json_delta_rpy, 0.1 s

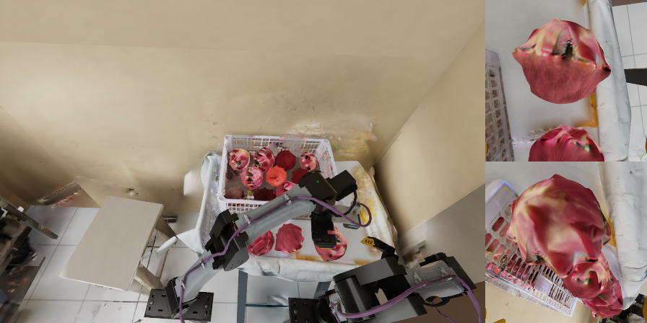R 135 -328 146, 54 45 -72, -84 36 -41, 92. L 213 -221 193, -3 -39 -92, -99 10 -1, 93. Camera -93 40 885, 62 2 -78, 5 -100 2

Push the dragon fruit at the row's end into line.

{"right": {"grip": 1.00}}
